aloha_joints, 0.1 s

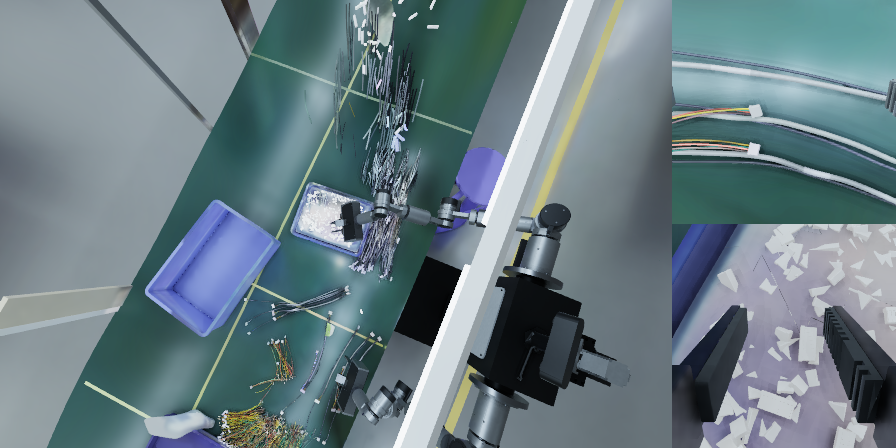R joints 152 -97 -96 -44 13 73 -18, 654 -131 87, 50 27 -82, 46 -89 0, 34. L joints -110 -85 107 -132 -7 134 -23, 392 401 124, 28 2 -96, 2 -100 -1, 92. Camera 573 20 1331, 6 -13 -99, -92 -39 0
[-1.912, -1.478, 1.874, -2.312, -0.131, 2.343, -0.405, 1.00, 2.657, -1.688, -1.671, -0.766, 0.231, 1.278, -0.321, 0.37]

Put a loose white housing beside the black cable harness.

[-1.912, -1.478, 1.874, -2.312, -0.131, 2.343, -0.405, 1.00, 2.745, -1.624, -1.630, -0.561, 0.282, 1.177, -0.422, 0.38]
